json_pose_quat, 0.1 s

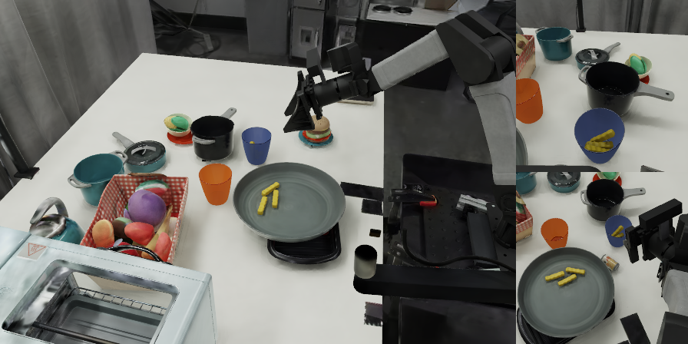R 497 -236 122, 91 14 -38, 15 -99 0, 73. Camera 346 705 742, 18 -75 -64, -97 -23 -1
{"arm": {"position": [0.497, -0.236, 0.122], "rotation": [0.044, -0.830, -0.062, -0.553], "gripper": 0.073}}

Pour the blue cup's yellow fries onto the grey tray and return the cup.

{"arm": {"position": [0.499, -0.235, 0.116], "rotation": [0.048, -0.831, -0.061, -0.550]}}
